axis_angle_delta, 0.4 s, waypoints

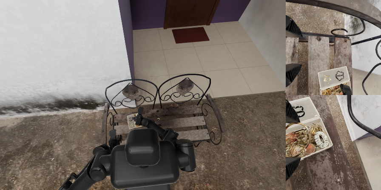R 428 39 40, 34 12 -93, -26 -94 -22, 64. L 232 230 202, 53 3 -85, 1 -100 -3, 52. Camera -14 -9 1477, 45 -3 -89, -10 -100 -2

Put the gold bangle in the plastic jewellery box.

right position: 0.3 0.0 -0.2; rotation: -0.72 -0.60 0.36 0.8; gripper: 7.9
left position: 0.1 0.1 0.0; rotation: 0.91 -0.22 0.35 0.4; gripper: 5.3
